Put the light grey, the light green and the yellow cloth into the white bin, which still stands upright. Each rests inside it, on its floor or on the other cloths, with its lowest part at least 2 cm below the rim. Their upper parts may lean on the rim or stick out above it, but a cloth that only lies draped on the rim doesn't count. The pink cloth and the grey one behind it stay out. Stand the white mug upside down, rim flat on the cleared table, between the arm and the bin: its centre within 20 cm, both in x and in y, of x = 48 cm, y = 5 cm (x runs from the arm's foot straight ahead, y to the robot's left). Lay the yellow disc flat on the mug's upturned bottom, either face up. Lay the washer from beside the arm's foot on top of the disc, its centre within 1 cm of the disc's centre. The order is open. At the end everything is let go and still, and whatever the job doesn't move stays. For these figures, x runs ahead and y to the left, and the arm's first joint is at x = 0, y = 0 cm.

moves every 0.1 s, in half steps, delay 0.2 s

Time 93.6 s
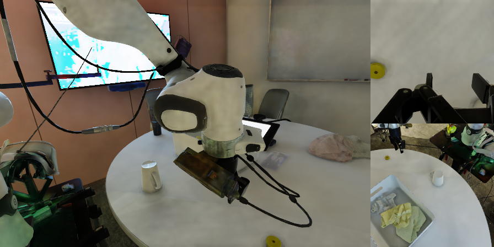C518 R522592353505598521440486579058e427455334

R646560445470554516500
R620562462475540513500
R583546485484520509500
R555526501491508508500
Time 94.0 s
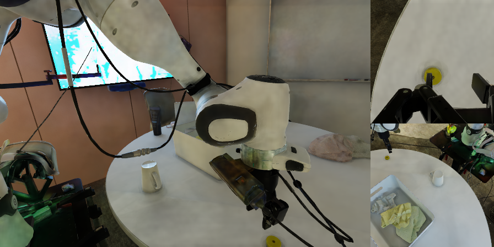C518 R541602340502600504472497596058e439469339

R537508509493500505500
R528494514496498504500
R522488514496496504500
R518488516496494504500
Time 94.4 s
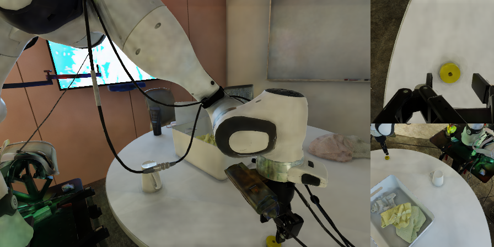C518 R545605339502600502476498597058e444475341

R516490515496496504500
R515494511
R512498505
R507500498
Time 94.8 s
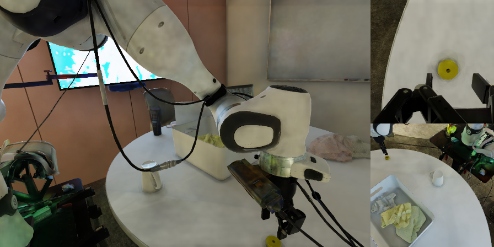C518 R546604341499600500474499597058e444476342

R503500494
R498500496
hold
R497498503
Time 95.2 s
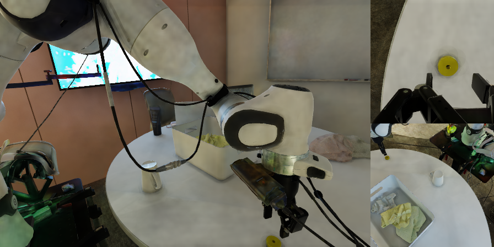C518 R547604341499600500474500597058e445477342

R497498503
R497498503
R497498503
R497498503
R497498503
R497498503
R497498503
R497498500
hold
R499496499
R499496499
R497496500
R497496500
